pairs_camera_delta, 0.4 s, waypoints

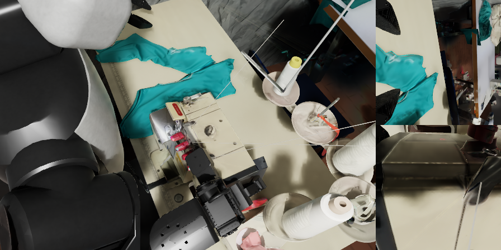R 145 188 741, 36 12 92, 80 -56 -24, 90. L -124 -384 989, 82 23 52, 11 83 -54, 92. Camera 834, 0 -51 -86

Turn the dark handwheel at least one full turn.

R: position x=-3 y=+3 z=+1 rotation rx=+6.7 ry=+12.9 rz=-7.2 grip=-1
